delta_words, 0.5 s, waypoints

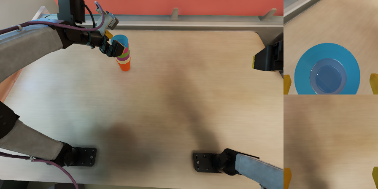R 367 255 205, 2 89 45, 100 1 -6, 93. L -116 358 417, 64 59 49, 62 -2 -78, 93. Camera 559, -1 91 41, 100 1 0

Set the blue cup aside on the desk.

L right 10 down 4 away 14 tipaway 1 ccw 2
